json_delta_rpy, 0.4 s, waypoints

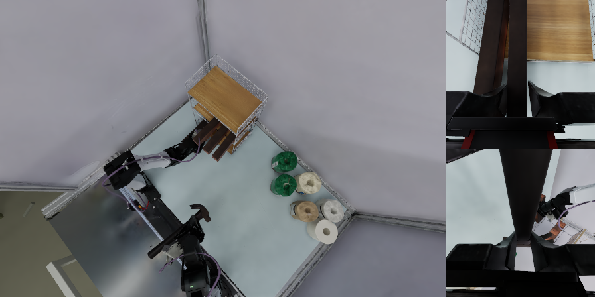R 137 -11 241, 8 67 -74, 9 74 67, 29. L 398 309 40, 82 18 -55, 21 -98 -1, 39. Camera 295 -15 1124, 16 19 -97, 77 -64 0

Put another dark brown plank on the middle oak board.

{"right": {"position": {"x": 0.1, "y": -0.1, "z": 0.3}, "grip": 0.00}, "left": {"position": {"x": 1.5, "y": -2.1, "z": 0.5}, "rotation": {"roll": -0.2, "pitch": -0.2, "yaw": 0.0}}}
